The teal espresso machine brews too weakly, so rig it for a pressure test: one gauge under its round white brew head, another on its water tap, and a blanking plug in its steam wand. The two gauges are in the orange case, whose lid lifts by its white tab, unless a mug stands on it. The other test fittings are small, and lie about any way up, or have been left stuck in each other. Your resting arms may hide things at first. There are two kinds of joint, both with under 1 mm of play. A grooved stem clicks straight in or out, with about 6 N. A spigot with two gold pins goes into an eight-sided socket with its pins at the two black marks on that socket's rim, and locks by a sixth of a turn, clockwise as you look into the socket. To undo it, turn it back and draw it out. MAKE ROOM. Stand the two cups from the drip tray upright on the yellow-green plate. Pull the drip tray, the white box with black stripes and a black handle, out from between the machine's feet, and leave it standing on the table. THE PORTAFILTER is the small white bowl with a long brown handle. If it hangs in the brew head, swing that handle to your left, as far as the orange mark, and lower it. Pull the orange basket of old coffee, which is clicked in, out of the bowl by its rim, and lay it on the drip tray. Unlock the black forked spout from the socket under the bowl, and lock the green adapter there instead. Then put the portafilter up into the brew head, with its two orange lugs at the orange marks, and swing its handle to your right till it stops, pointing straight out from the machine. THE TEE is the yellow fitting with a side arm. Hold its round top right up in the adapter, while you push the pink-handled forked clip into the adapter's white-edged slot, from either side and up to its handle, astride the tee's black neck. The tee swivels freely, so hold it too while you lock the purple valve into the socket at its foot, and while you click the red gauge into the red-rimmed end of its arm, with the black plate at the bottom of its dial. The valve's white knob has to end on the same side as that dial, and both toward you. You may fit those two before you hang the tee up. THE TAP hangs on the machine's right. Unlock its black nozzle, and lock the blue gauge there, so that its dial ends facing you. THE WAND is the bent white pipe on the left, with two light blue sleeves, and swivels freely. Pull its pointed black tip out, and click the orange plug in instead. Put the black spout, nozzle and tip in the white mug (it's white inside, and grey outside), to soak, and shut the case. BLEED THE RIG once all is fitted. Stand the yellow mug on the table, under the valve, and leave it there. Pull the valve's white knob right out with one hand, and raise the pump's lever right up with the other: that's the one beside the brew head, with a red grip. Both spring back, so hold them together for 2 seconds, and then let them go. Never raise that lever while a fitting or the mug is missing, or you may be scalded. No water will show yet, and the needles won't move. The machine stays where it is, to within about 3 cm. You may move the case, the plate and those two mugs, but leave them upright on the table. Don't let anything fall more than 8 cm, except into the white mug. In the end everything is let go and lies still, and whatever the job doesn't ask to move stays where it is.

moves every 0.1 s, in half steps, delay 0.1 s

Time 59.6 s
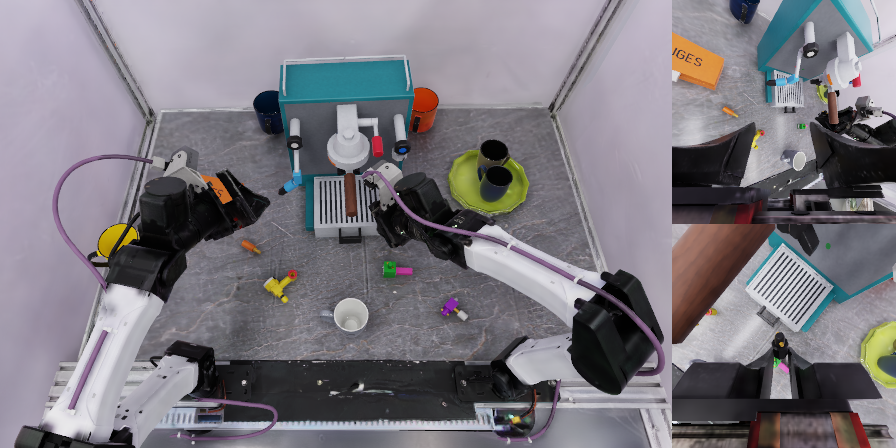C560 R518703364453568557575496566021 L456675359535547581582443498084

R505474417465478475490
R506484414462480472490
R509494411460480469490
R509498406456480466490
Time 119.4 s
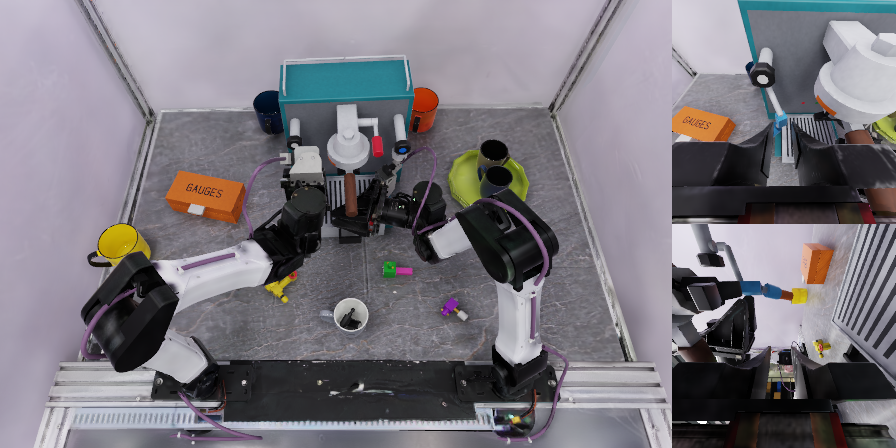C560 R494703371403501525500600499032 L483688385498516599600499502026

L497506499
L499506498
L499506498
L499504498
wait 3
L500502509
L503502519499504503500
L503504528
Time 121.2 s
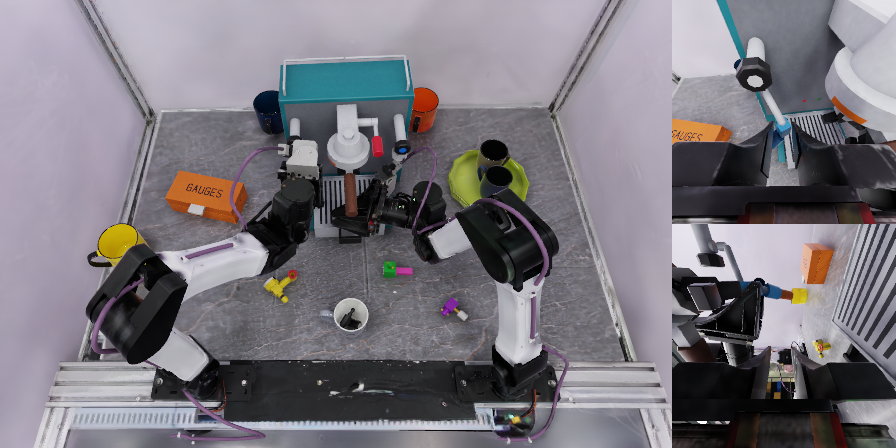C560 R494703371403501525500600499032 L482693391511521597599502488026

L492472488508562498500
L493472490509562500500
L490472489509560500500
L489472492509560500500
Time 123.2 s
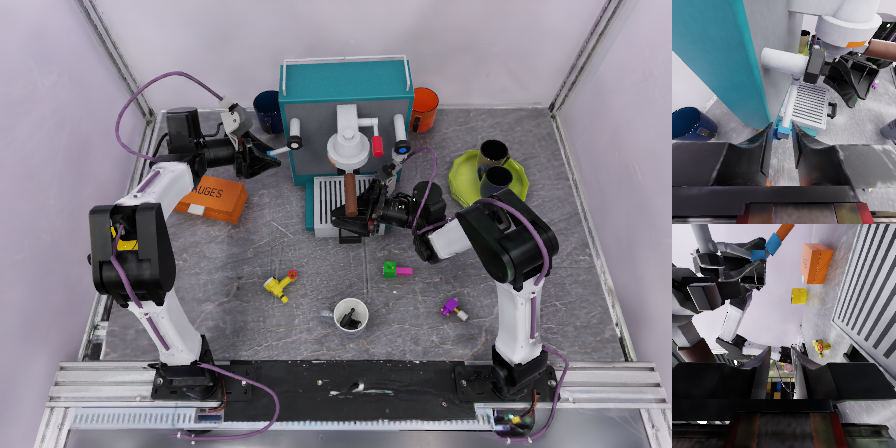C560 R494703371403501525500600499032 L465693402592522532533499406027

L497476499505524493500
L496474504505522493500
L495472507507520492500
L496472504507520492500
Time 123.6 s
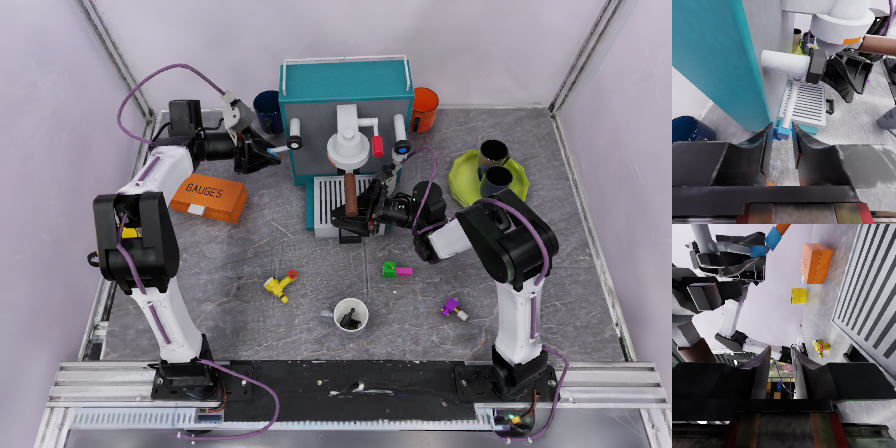C560 R494703371403501525500600499032 L465693403595523524524500403027

L496472497505516493500
L495472494504512491500
L495472494507506492500
L495472494506506490500
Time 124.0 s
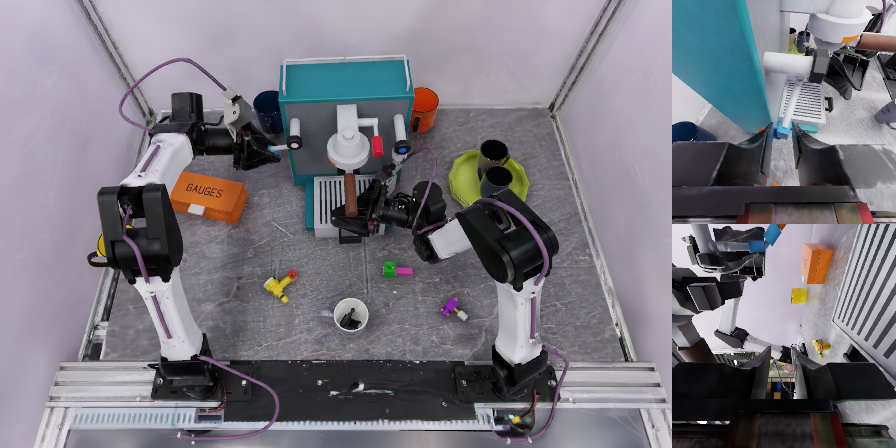C560 R494703371403501525500600499032 L465693404596523519519500402027

L496472496506504490500
L496472496506504490500
L496472497504504491500
L499476498505504493500
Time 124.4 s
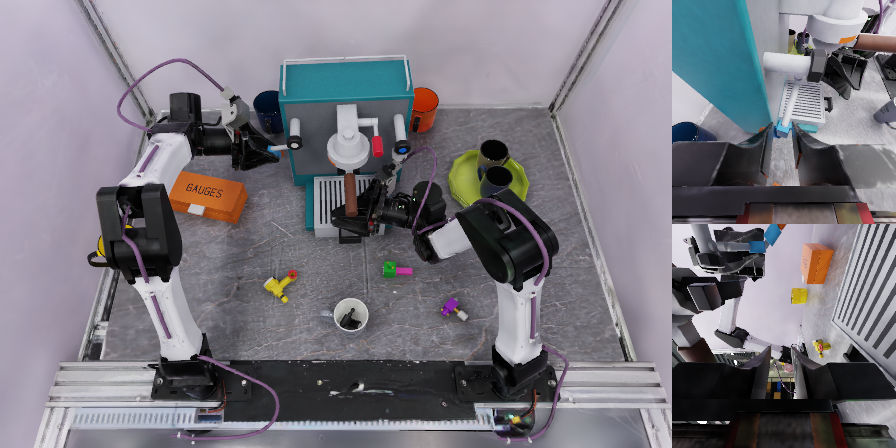C560 R494703371403501525500600499032 L464692404596521518519500402027

L504480498504504496500
L504486498
L502492499
hold
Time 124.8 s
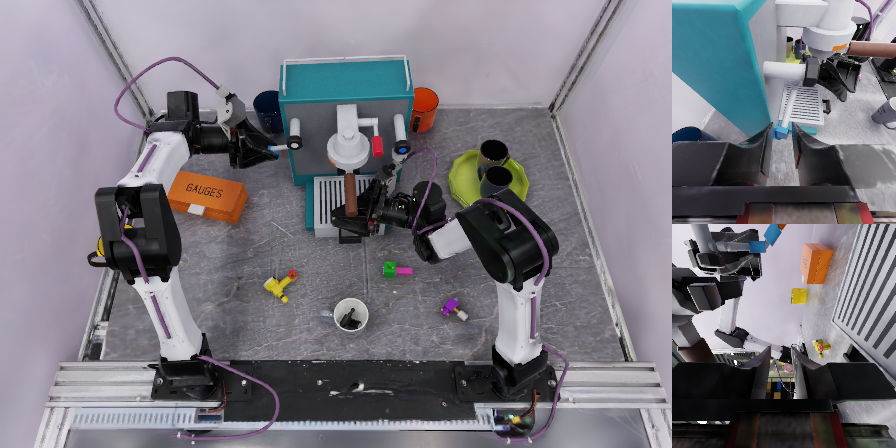C560 R494703371403501525500600499032 L464690404597518517517501401027

hold
hold
hold
hold
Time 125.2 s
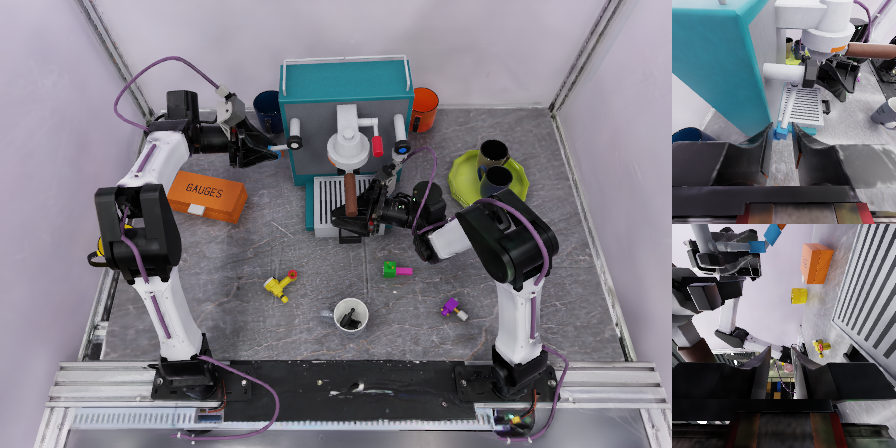C560 R494703371403501525500600499032 L464689404597518517517501401027

L482498487
L463496471498502501500
L455496478498500501500
L455496487500498500500
L471516492495496498500
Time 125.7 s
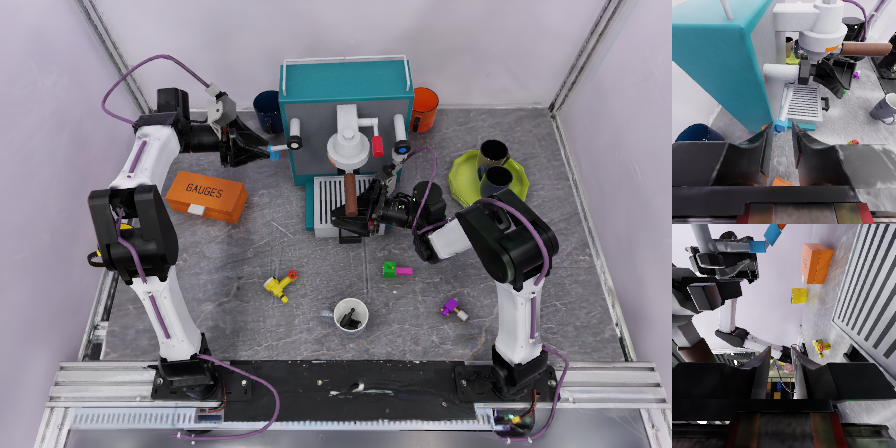C560 R494703371403501525500600499032 L459686402597519518517505402027

L484528495492496497500
L489530496494494496500
L488532495494492496500
L487528491495490498490
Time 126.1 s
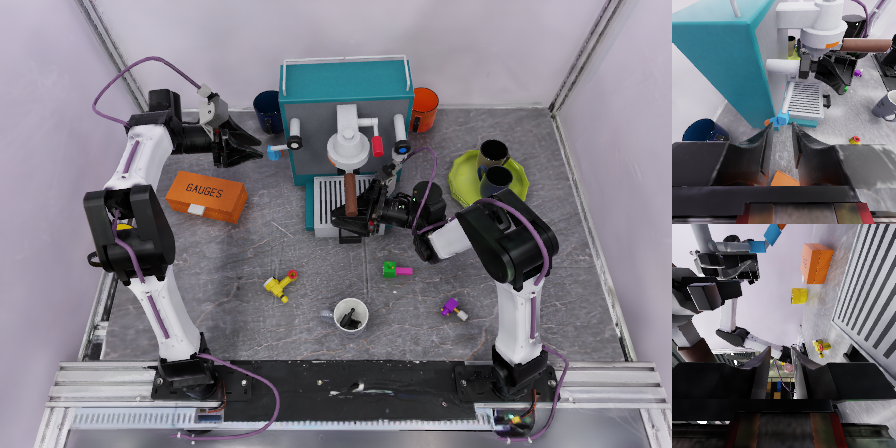C560 R494703371403501525500600499032 L456688402596519520519505402027

L485508492499490498490
L485496492504488500492
L483496493504488500500
L482506491503484501500
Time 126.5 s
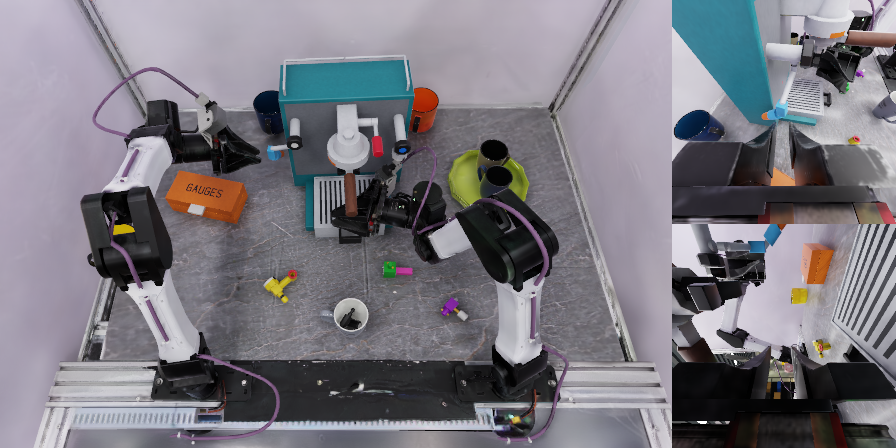C560 R494703371403501525500600499032 L454690401596518523523503403017

L477510494503482501500
L470518486504476503500
L464518487506470504500
L453526474506460504500
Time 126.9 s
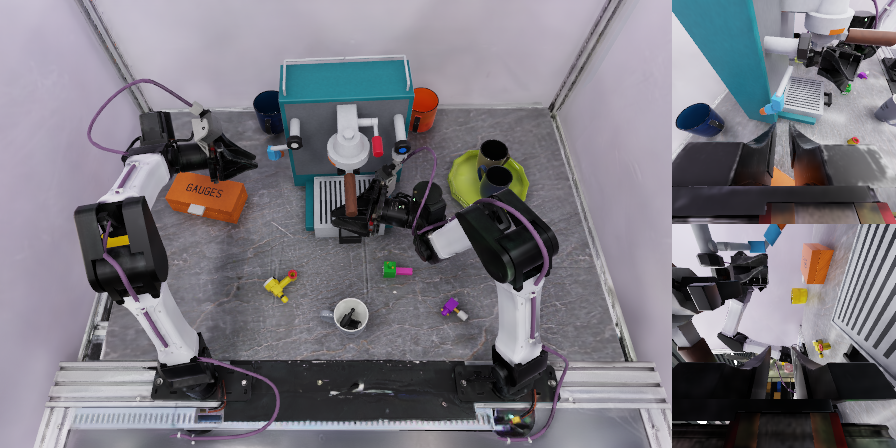C560 R494703371403501525500600499032 L453692398594517528528503404017

L445528467509454504500
L433538451509444504500
L426544441511438504500
L417552432513430503500
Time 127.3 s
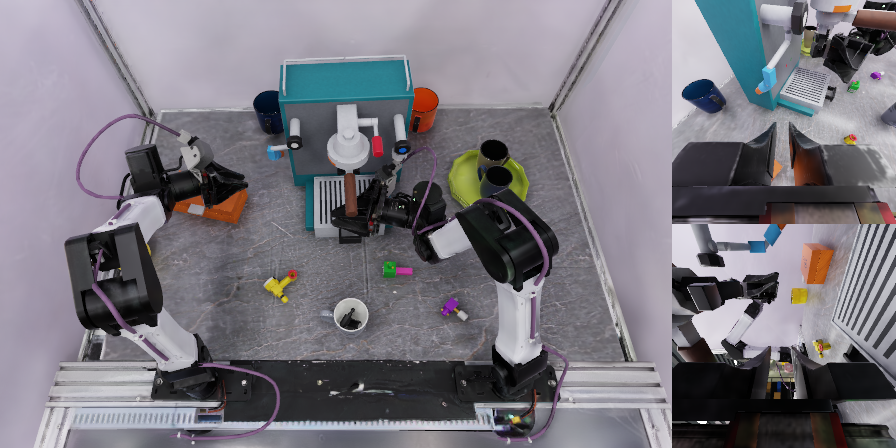C560 R494703371403501525500600499032 L446699388587517547547503412017

L409556429513426503500
L398556444513422504500
L390556454515420504500
L393550482513426504500
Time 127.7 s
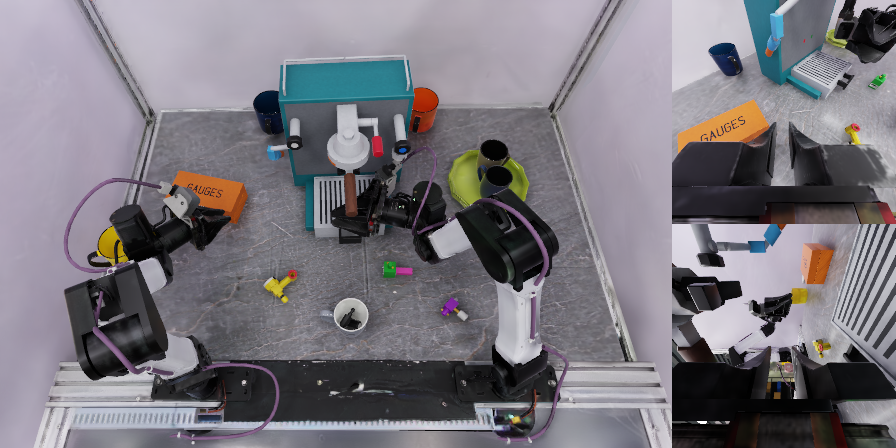C560 R494703371403501525500600499032 L436709375570517569570503428017

L399548499511432504500
L412542521507442501500
L420540529504446500500
L428534536504452500500
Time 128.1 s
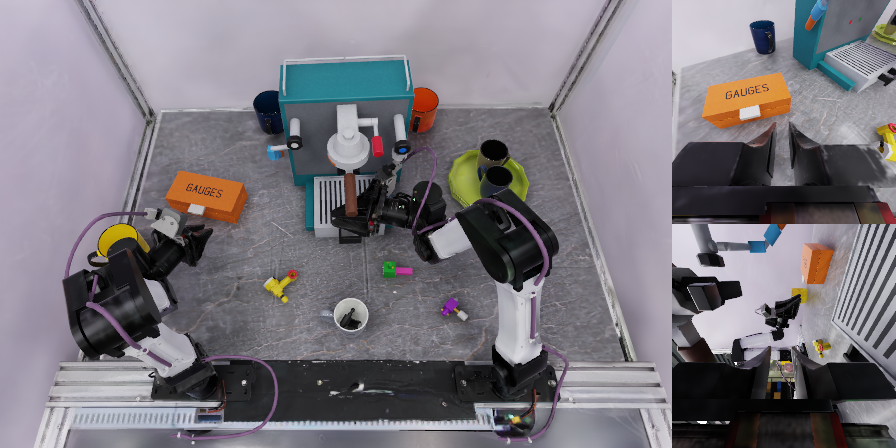C560 R494703371403501525500600499032 L423719373547516587588503452017

L432528538504456500500
L445522537503466501500
L454512537503474501500
L465498529505480502500
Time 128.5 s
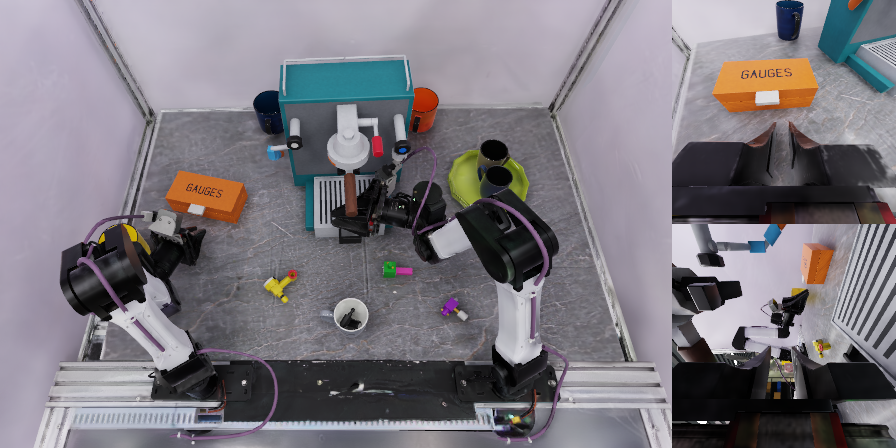C560 R494703371403501525500600499032 L415728377532519593595500468017

L476494519505484502500
L484496508504488500500
L487496506504490500500
L489496505504490500500
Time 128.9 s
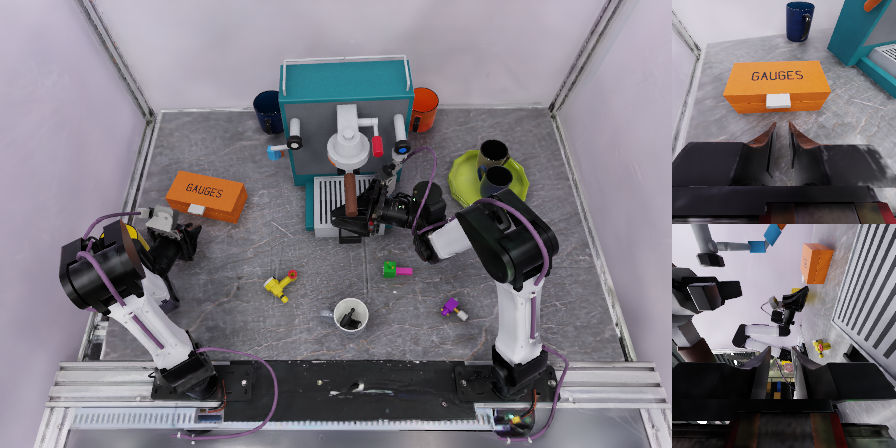C560 R494703371403501525500600499032 L412728380528519594596500471017

L489494505504490503500
L491494504504492503500
L495496503503494501500
hold
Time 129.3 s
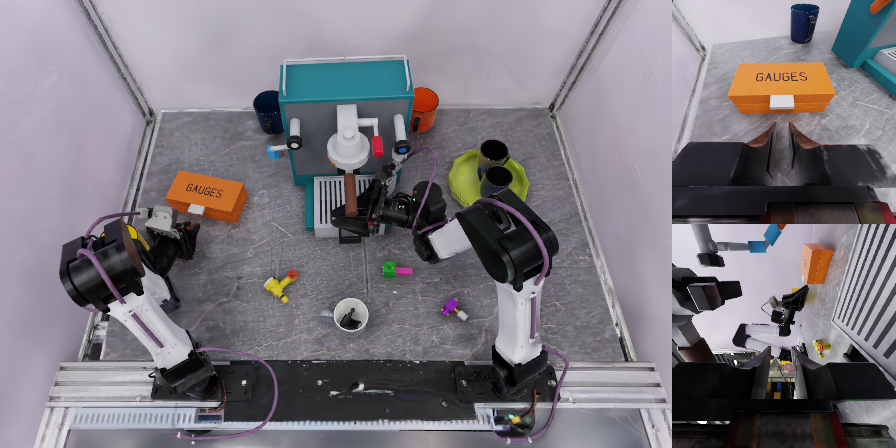C560 R494703371403501525500600499032 L411728380525518595597501474017

hold
L504504496
L504506496
L506506495
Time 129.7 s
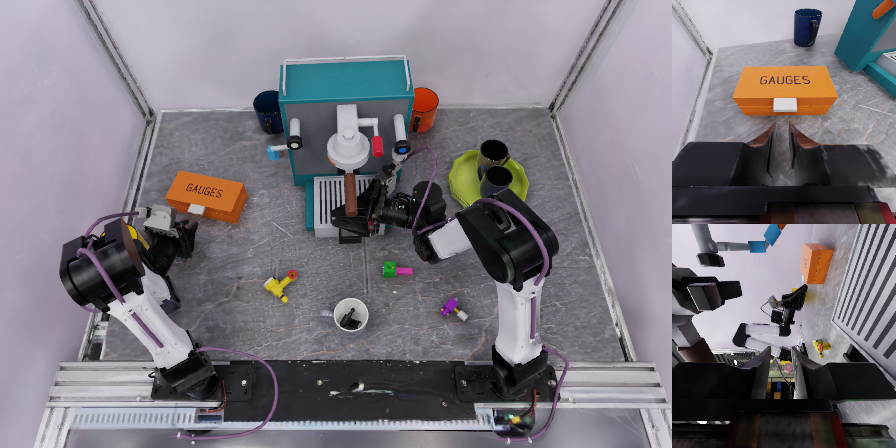C560 R494703371403501525500600499032 L411726381523516596597502476017

L504506494
L504506494
L504506496
L503504496
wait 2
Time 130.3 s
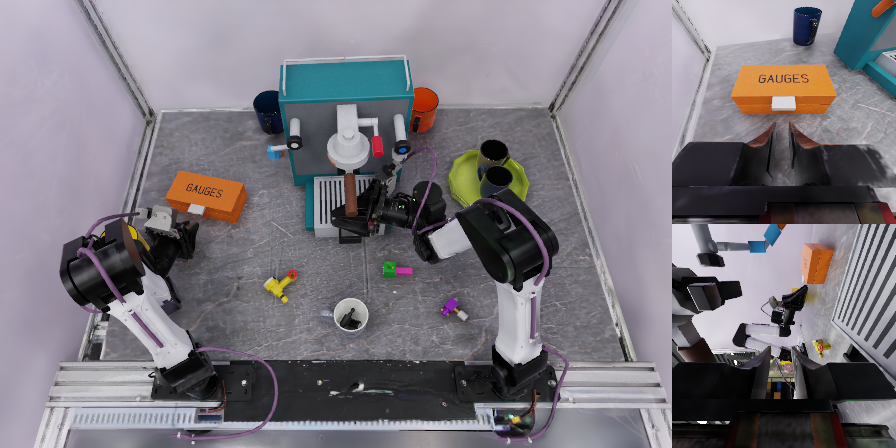C560 R494703371403501525500600499032 L411727380523517596597502476017

L504504512
L505506524500498500500
L511512535497498499500
L506510544497498499500
L497488544500498500500
L494478537497496499500
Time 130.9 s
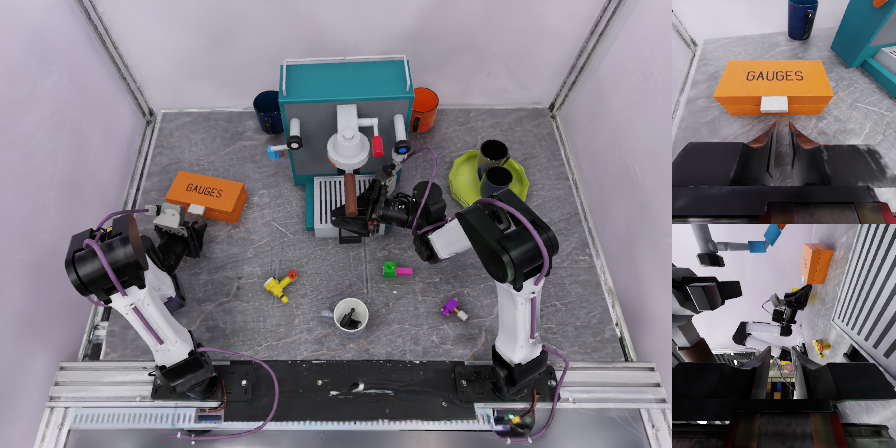C560 R494703371403501525500600499032 L415730383526519595597499474017

L494464528
L495446525
L491430531
L490430534505496502500
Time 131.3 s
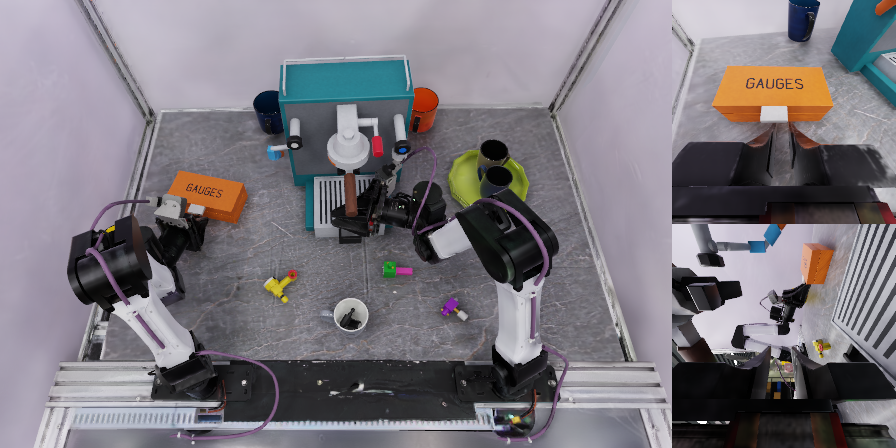C560 R494703371403501525500600499032 L415727385526522594597498474017

L492436538
L494434541505498502500
L496432545505498502500
L496430545506496504500
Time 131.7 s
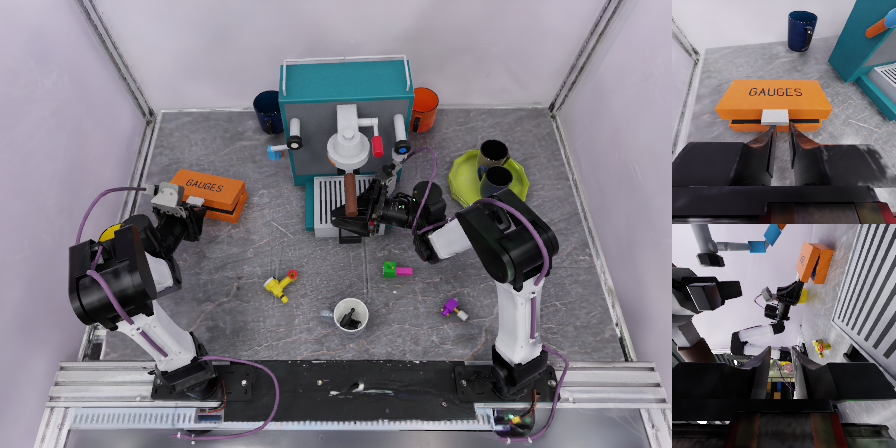C560 R494703371403501525500600499032 L416721389526522594596497474017

L496436545502496504500
L496442545497494504500
L496450547489494505500
L498456546484496508500
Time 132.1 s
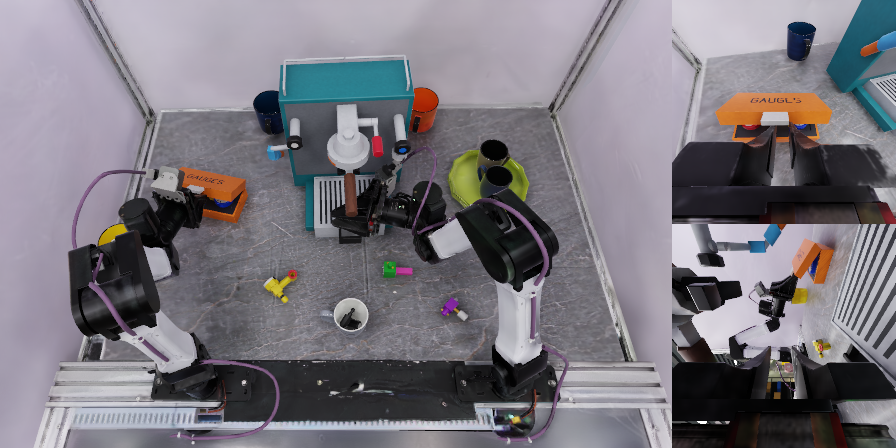C560 R494703371403501525500600499032 L417716393527523594596497473017

L501462547478496509500
L502472544474496511500
L503478541470496513500
L501478542470498513500
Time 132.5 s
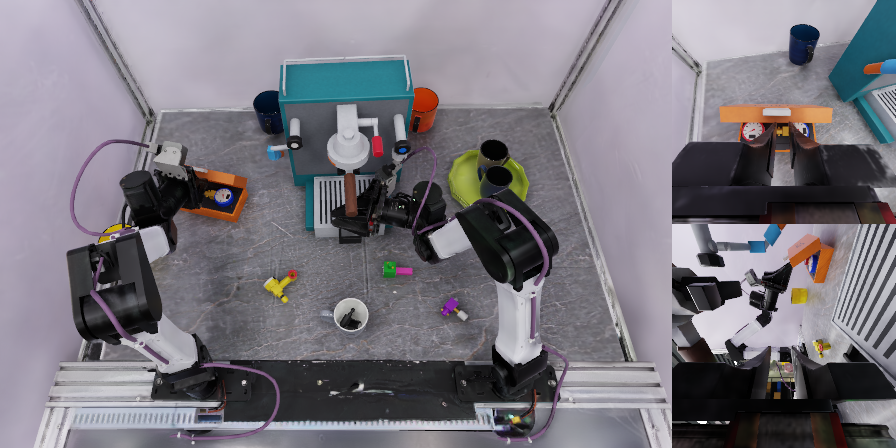C560 R494703371403501525500600499032 L418710400525531592597497475017

L502482544470498513500
L501490547470498513500
L503502546470498511500
L504506543470498513500
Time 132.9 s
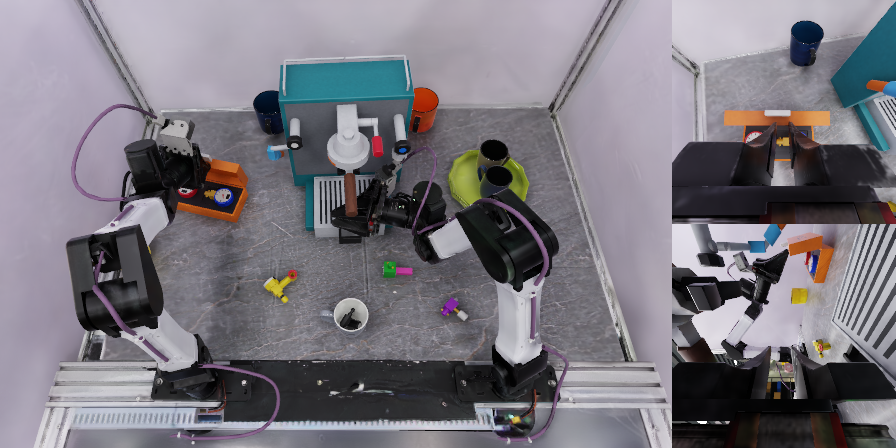C560 R494703371403501525500600499032 L420706409524544587597498475017

L503506546472498512500
L504502547479500511500
L502496544487500509500
L500494536493500508500
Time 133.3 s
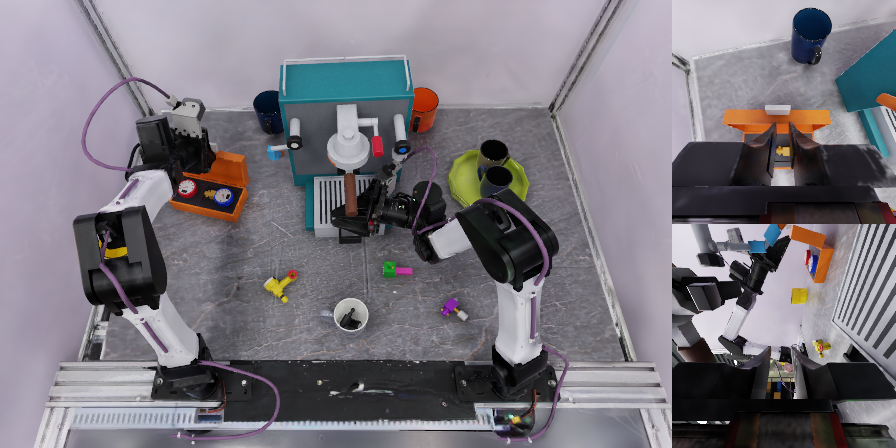C560 R494703371403501525500600499032 L422707416522555581597498475017

L494478510497500508500
L489464492501500506500
L487452478503502505500
L483438470505500506500
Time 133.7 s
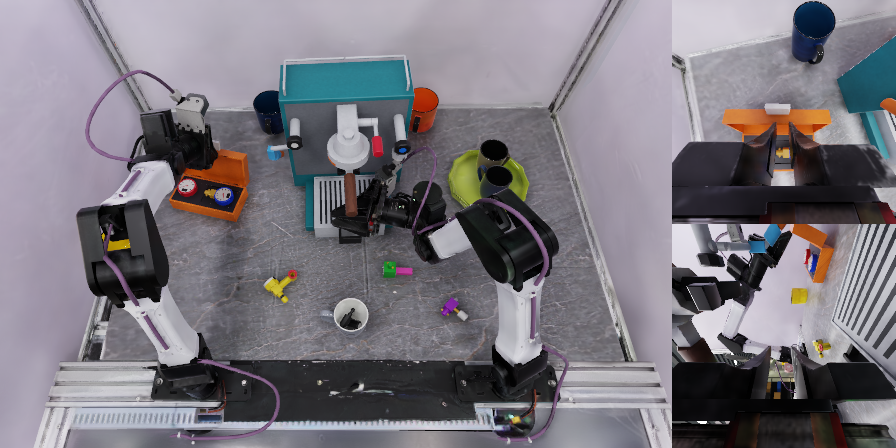C560 R494703371403501525500600499032 L423708417522559578597498475017

L487438475507502505500
L488446486509502504500
L488462490508500503500
L489474492505500502500
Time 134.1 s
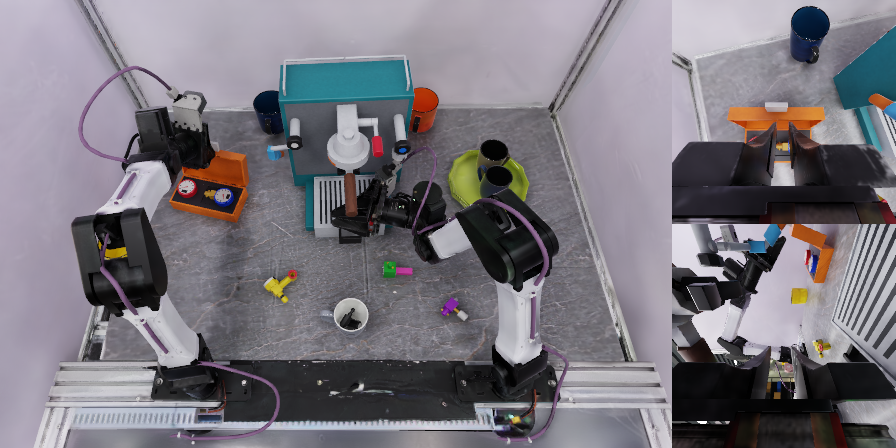C560 R494703371403501525500600499032 L422704415522558578597499474017

L492474493505502502500
L490474494506502504500
L493474495506502504500
L496478497505502502500
L502488499
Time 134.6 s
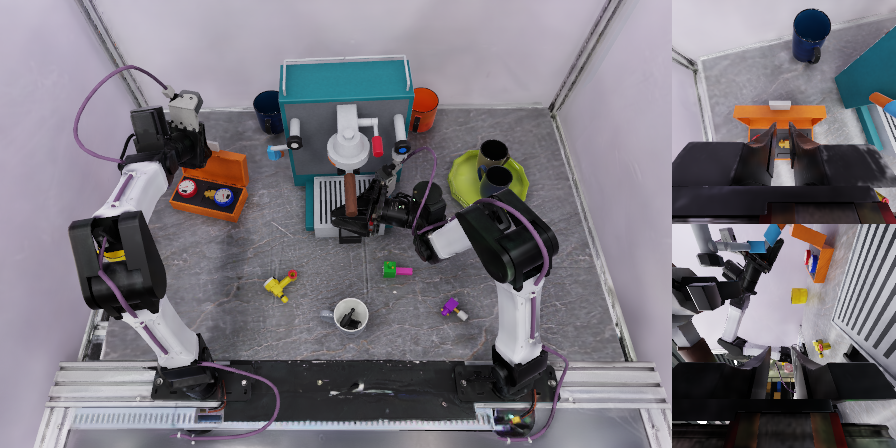C560 R494703371403501525500600499032 L421701414521557579597500475017

hold
L500506500
L500506500
L499506503
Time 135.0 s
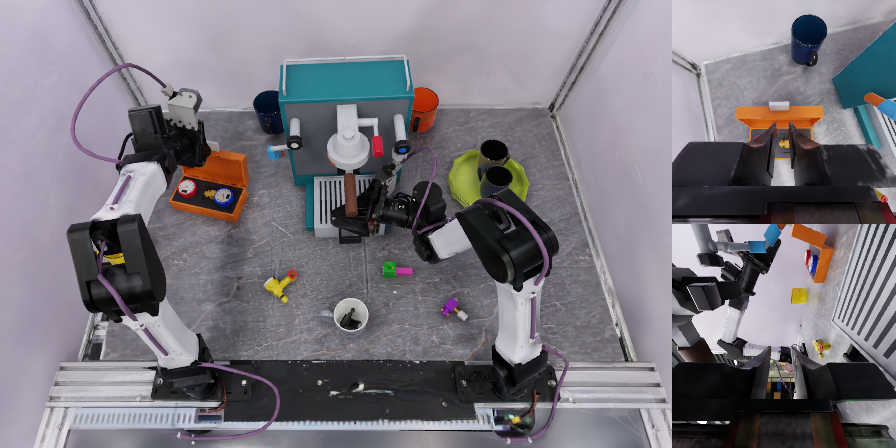C560 R494703371403501525500600499032 L421700414521556580596501474017

L499504503
L499504503
L499504503
L499504503
L499504503
L499504503
L499504503
L499504503
L499504503
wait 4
L498496501
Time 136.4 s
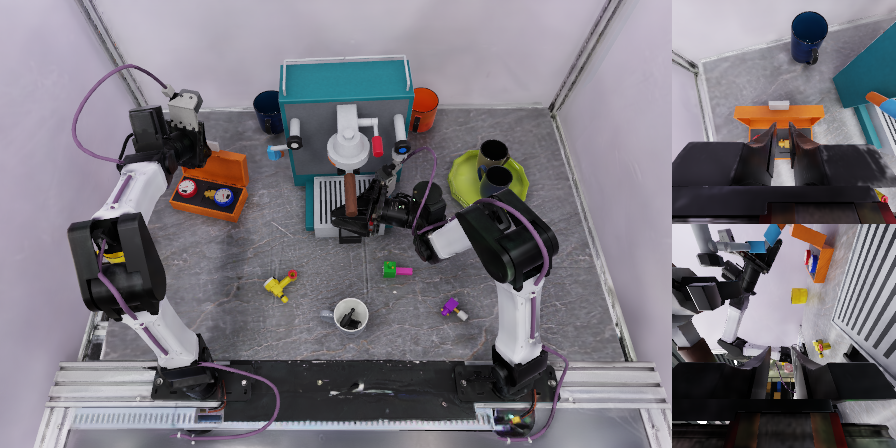C560 R494703371403501525500600499032 L421701414522557579596500474017

L498496501
L495502494493474490540
L491510487485450479540
L492514475477428467540
L496518464472416462520
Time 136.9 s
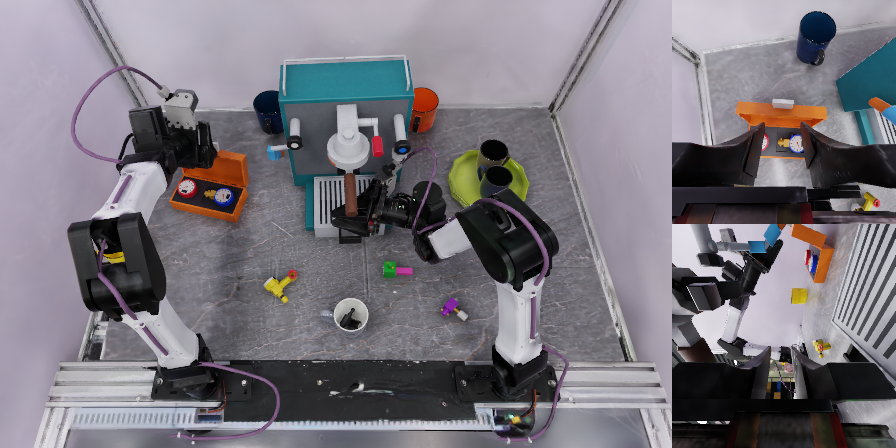C560 R494703371403501525500600499032 L419702414515559579599495485056

L506516454469412460516
L508508449469408460506
L505498444470404462500
L502486445472400462500
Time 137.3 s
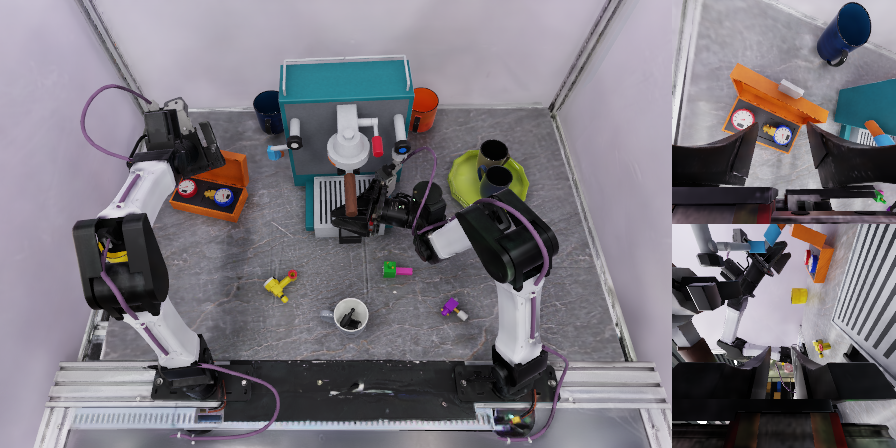C560 R494703371403501525500600499032 L421707408499571570595478524074

L502478445474398462500
L504482442471396461500
L506488441469396460500
L509498442467396461500
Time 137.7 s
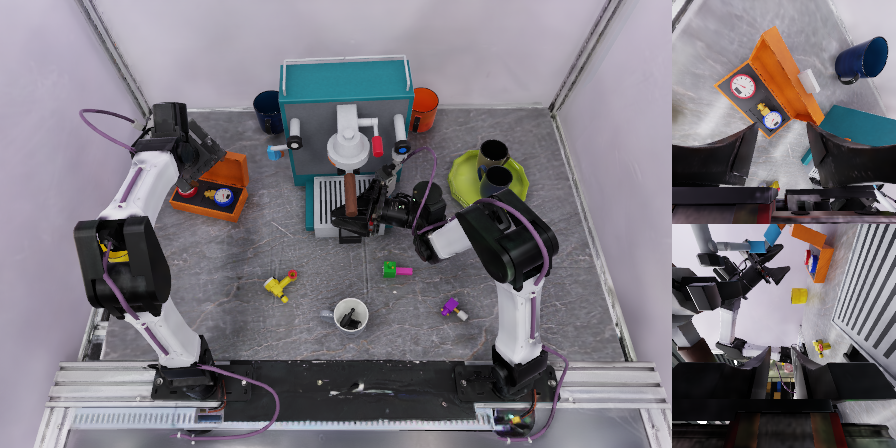C560 R494703371403501525500600499032 L422705404487580558573468560074

L510514444462396461500
L512526443458396461500
L513530449457398459500
L513530455460398460500
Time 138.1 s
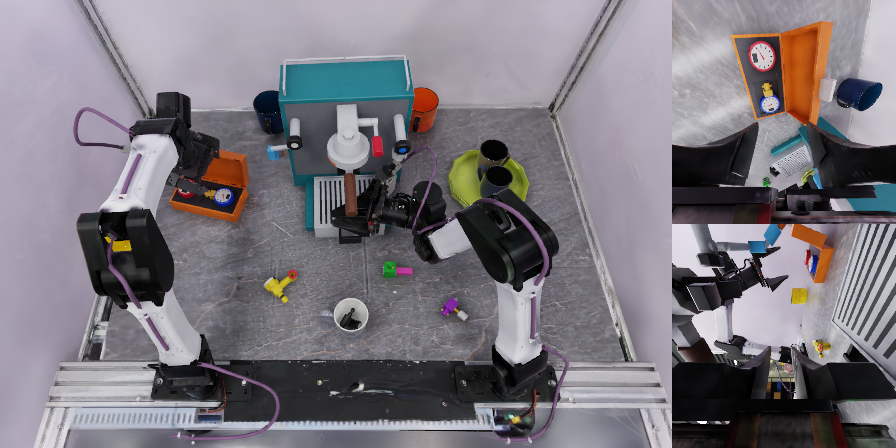C560 R494703371403501525500600499032 L424704400483592537525468591074

L514534466462402461500
L515536472462406461500
L509538482467418465500
L505540488469426469500
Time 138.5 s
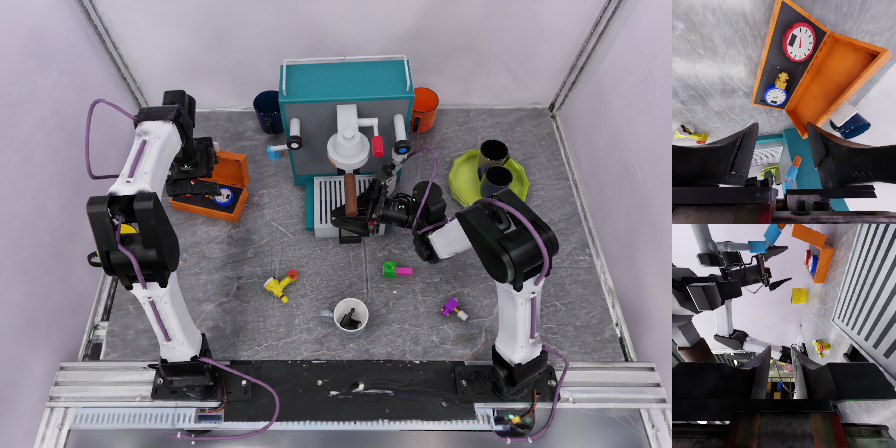C560 R494703371403501525500600499032 L426708399490598519484480597074

L503532487473446478500
L504524489479462486500
L504512485485478492500
L502504481487488497500
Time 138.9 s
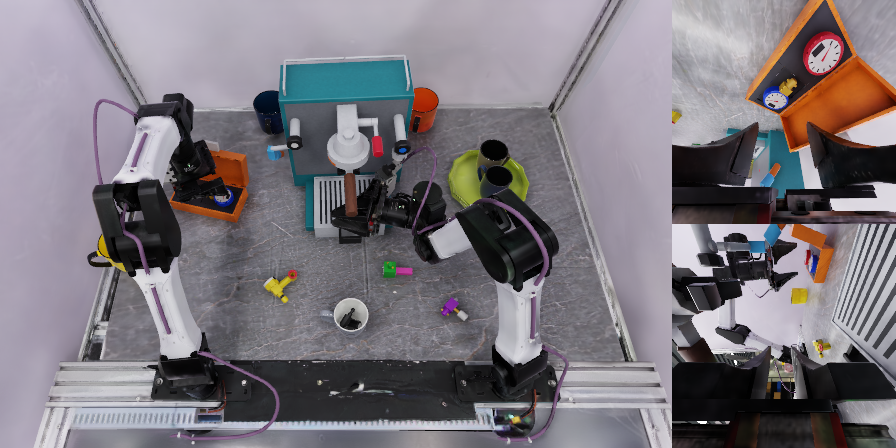C560 R494703371403501525500600499032 L426715401500600507455494589074

L501500479490492498500
L499500480489494501500
L498502479489496501500
L498502479489496501500
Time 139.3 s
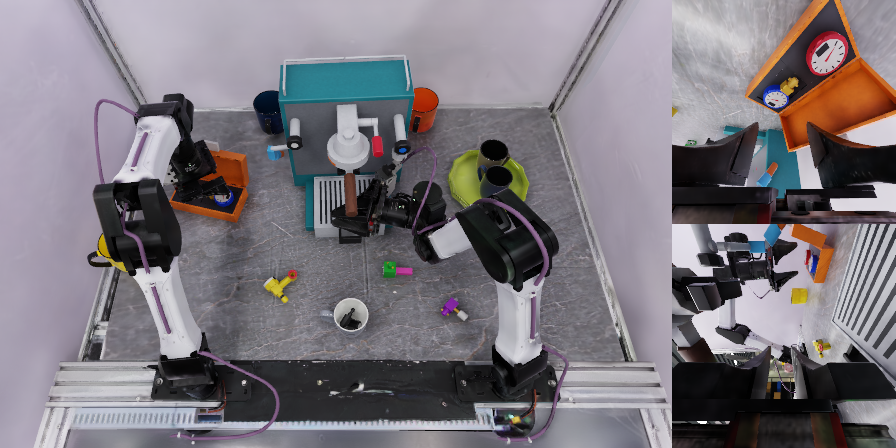C560 R494703371403501525500600499032 L426715401501600507452495588074

L497502481491498500500
L498502487494498501500
L496502493
hold
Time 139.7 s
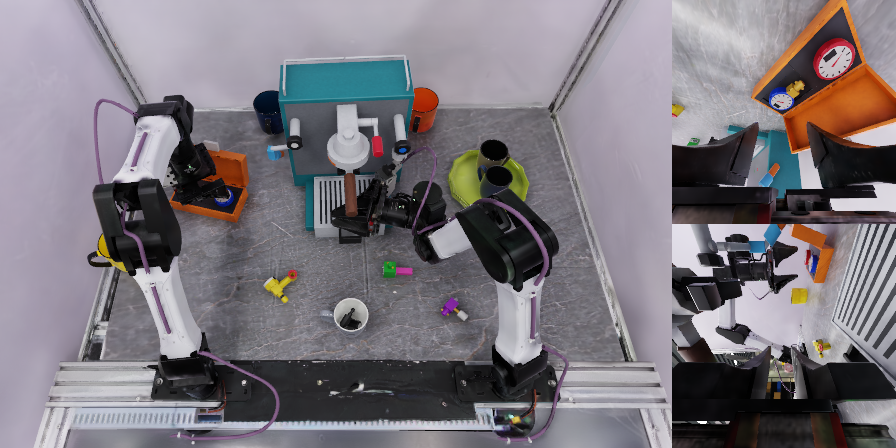C560 R494703371403501525500600499032 L426715399501600503451498587074

hold
hold
hold
L496516506502500504486
L495530512503500505486
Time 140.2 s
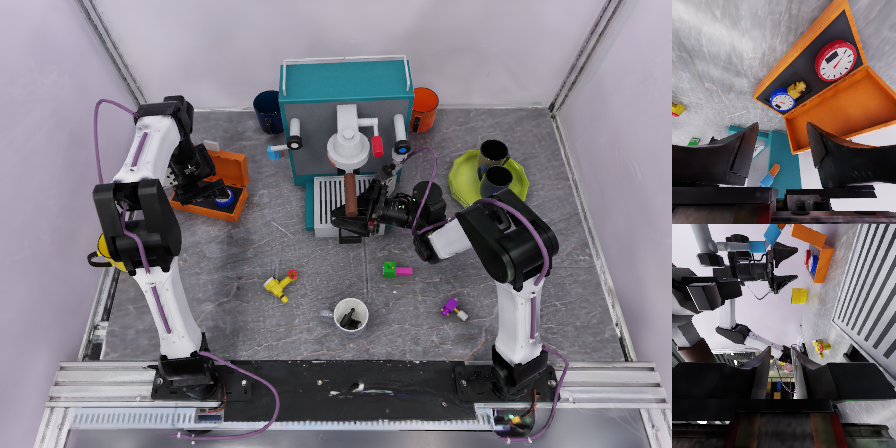C560 R494703371403501525500600499032 L426715399501600502451499587074

L496542509503500505490
L498552505
L501554497
L502550499
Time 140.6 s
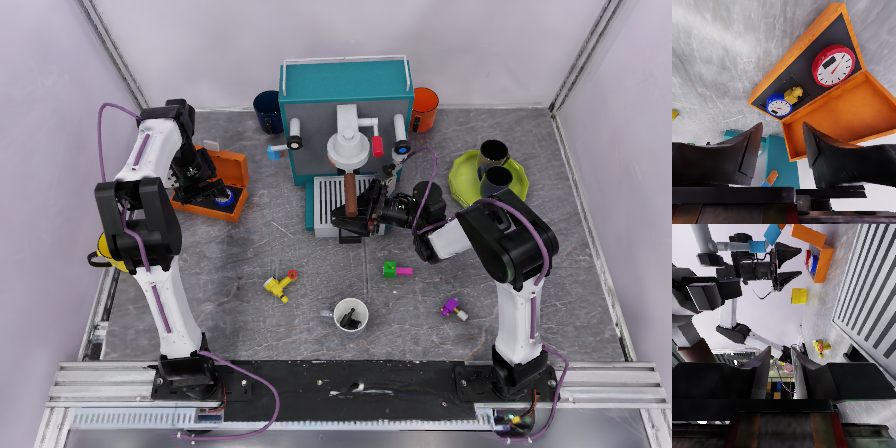C560 R494703371403501525500600499032 L425719400499600503450497587061

L503546496498500501500
L504544494
L504536494
L504528494
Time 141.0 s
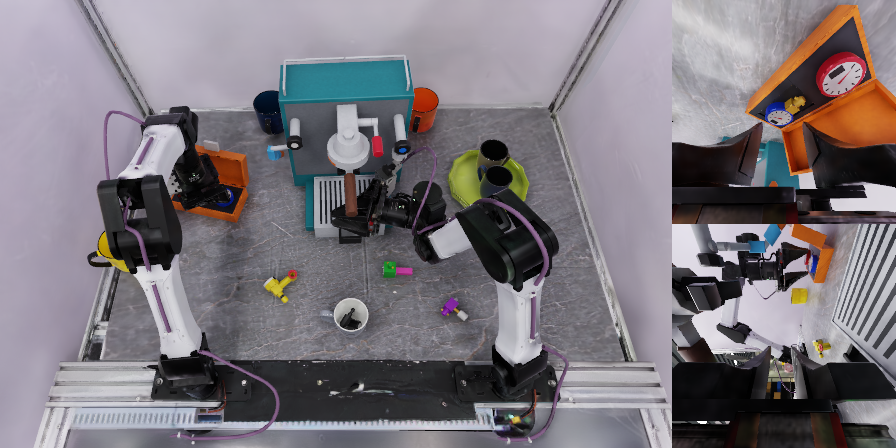C560 R494703371403501525500600499032 L425724399499600502450498587061

L504518496
L504514496
L504516494
L504514491
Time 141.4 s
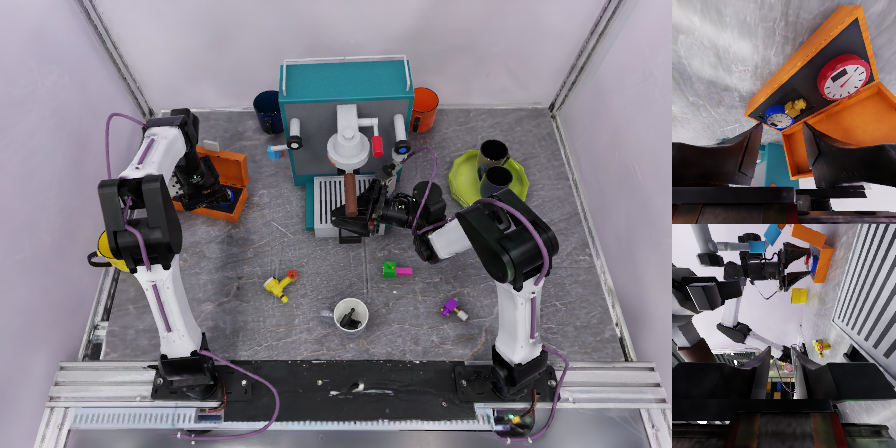C560 R494703371403501525500600499032 L425725400499600503450497586061

L504512494
L503506496
hold
hold
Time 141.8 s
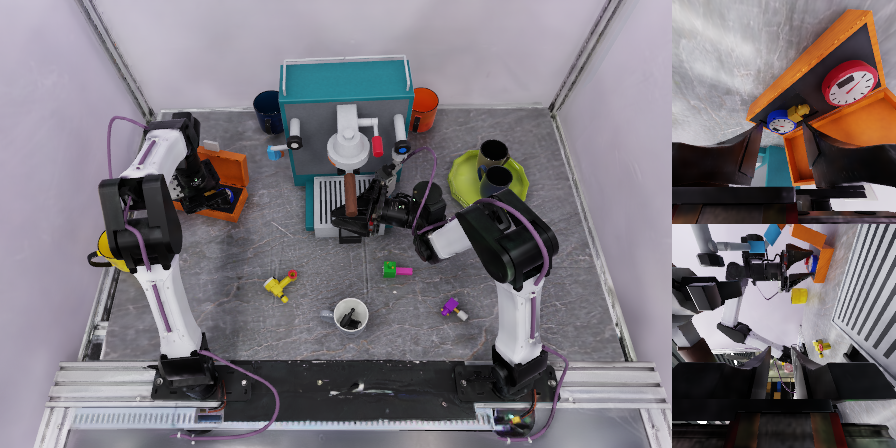C560 R494703371403501525500600499032 L425727399499600501450498586061

hold
hold
hold
L500498500497500499460
L502498499497500499460
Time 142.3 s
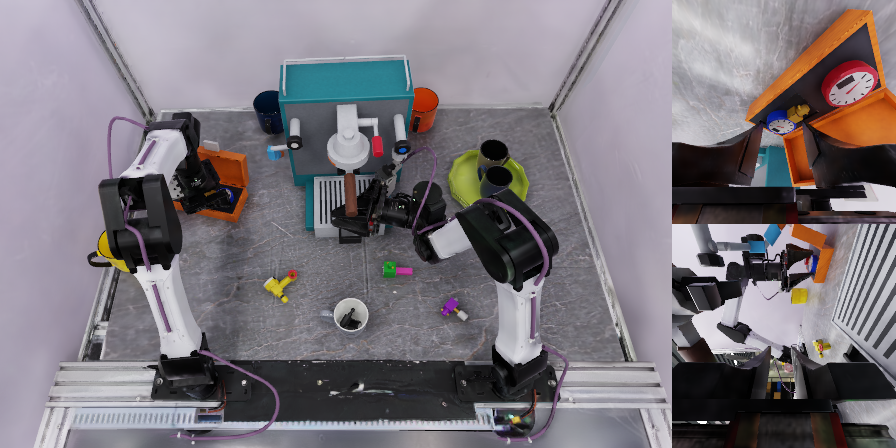C560 R494703371403501525500600499032 L425727399499600502450498586055

L502498499498500501460
L500498500500500500460
L500498500500500500460
L500498500499500498460
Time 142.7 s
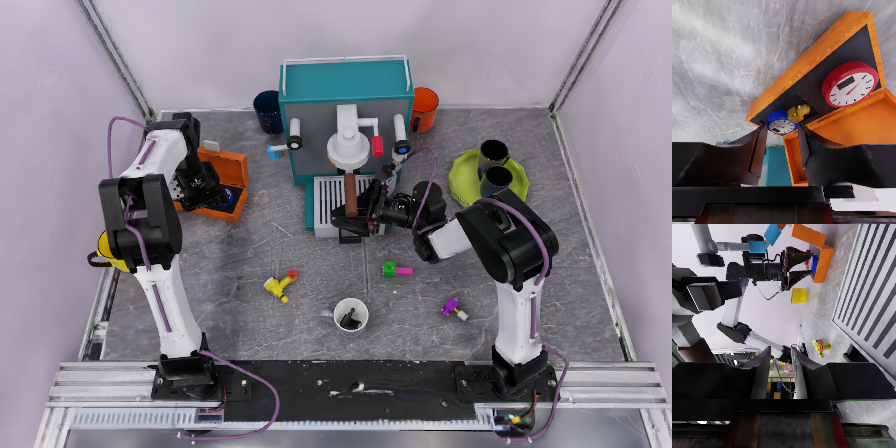C560 R494703371403501525500600499032 L425727399499600501450498586045

hold
hold
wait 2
L502498504
L502498504
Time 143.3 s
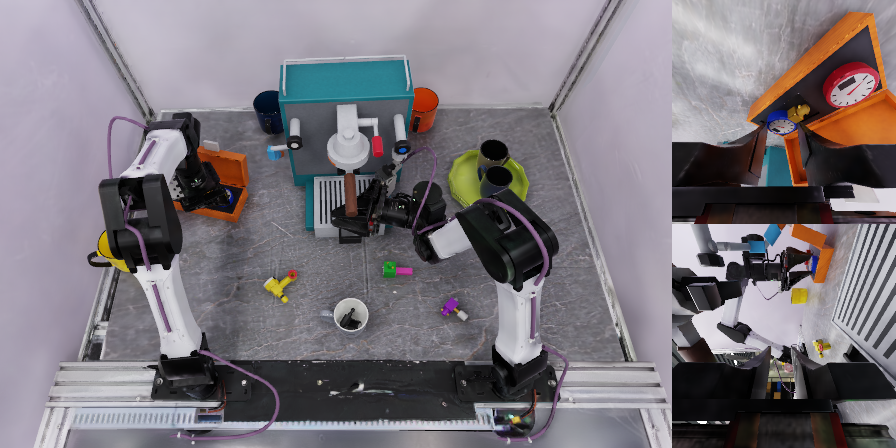C560 R494703371403501525500600499032 L425727398499600501450499586045

L502498504
L502498504
L502498504
L502498504
hold
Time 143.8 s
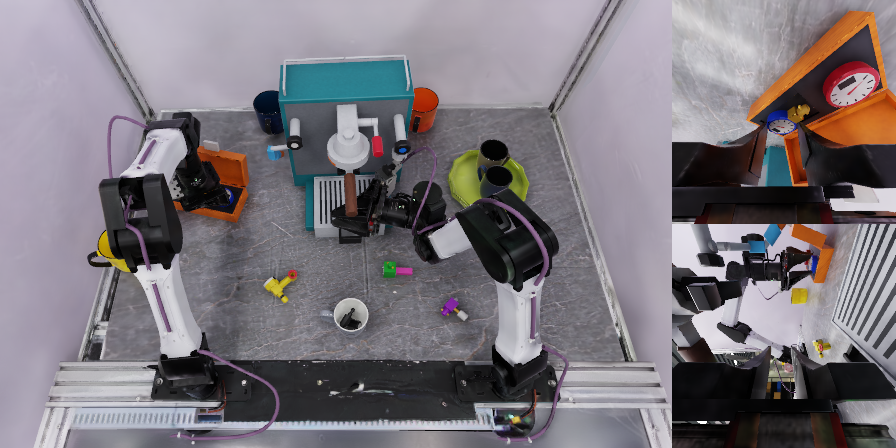C560 R494703371403501525500600499032 L425727398499600500450499586045

hold
hold
R504492478502502499500 L500478496498502501490
R509486455504504500500 L499456489496504502490
R513478428507506496500 L506436490504516504490
